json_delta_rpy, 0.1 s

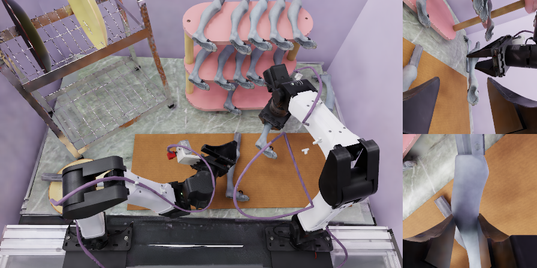R 342 -229 144, 39 -18 -90, -61 -78 -11, 29. L 228 -77 177, 96 -27 -4, -7 -38 92, 67. Camera -184 19 944, 52 -2 -86, 0 -100 3

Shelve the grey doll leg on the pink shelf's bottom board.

{"right": {"position": {"x": -1.3, "y": 13.5, "z": -0.1}, "rotation": {"roll": -0.3, "pitch": 0.5, "yaw": -0.1}, "grip": 0.00}, "left": {"position": {"x": -4.0, "y": 1.0, "z": -5.5}, "rotation": {"roll": -0.1, "pitch": 0.2, "yaw": -0.7}, "grip": 0.77}}
